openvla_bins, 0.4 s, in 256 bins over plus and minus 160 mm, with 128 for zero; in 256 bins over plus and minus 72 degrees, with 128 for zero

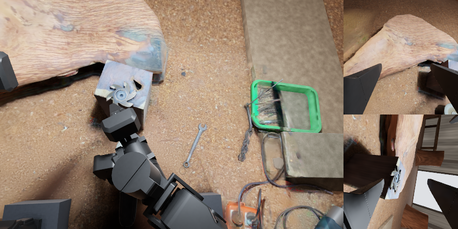R -117 10 471, -48 -69 54, -9 -57 -81, 79. L -359 -103 387, -9 -53 84, 99 -1 10, 86. Camera 750, 11 -27 -96

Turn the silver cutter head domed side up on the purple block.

123 122 157 147 114 121 118 128 128 128 128 128 128 255
